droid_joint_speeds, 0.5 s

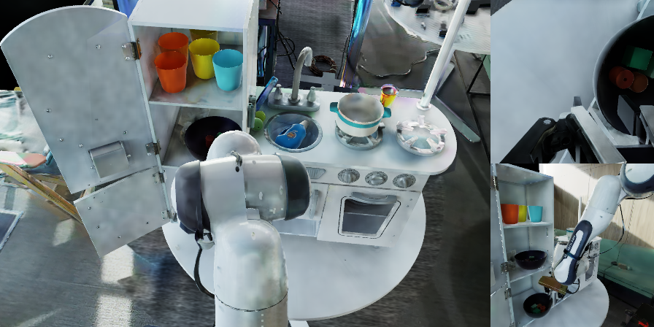R joints 18 27 0 -133 3 173 72, 528 175 192, 15 9 -98, 85 50 18, 40. Camera -204 -18 1320, 65 12 -75, 19 -98 1

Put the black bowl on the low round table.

[0.00, 0.00, 0.00, 0.00, 0.00, 0.00, 0.00, 0.55]
